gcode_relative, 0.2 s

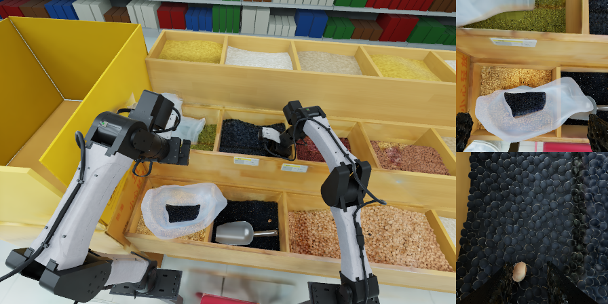R 465 -76 315, 1 50 -87, 100 -1 0, 29. L 275 246 510, 51 -3 -86, -2 -100 3, 94. Camera -97 65 997, 63 3 -78, 7 -100 2

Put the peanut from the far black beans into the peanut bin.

T1 G91 G1 X0.3 Y0.2 Z0.0 A0.0 B0.0 C0.0 S20.3
